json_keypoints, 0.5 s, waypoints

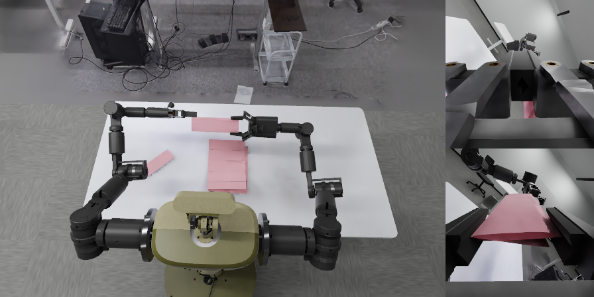R 501 -79 373, 0 100 0, 70 0 71, 58. L 548 98 381, 2 -100 -1, -50 -2 86, 0. Camera -142 -41 1379, 46 0 -89, 4 -100 2
{"right": {"points": [501.3, -199.1, 372.4, 473.7, -79.1, 345.0, 528.4, -79.1, 400.1]}, "left": {"points": [545.9, 217.8, 382.8, 542.7, 97.6, 389.9, 552.8, 98.0, 372.6]}}

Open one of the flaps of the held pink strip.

{"right": {"points": [501.3, -198.8, 373.9, 474.4, -78.9, 347.7, 526.9, -78.7, 400.6]}, "left": {"points": [532.6, 215.8, 379.4, 529.4, 95.6, 386.6, 539.4, 96.0, 369.3]}}
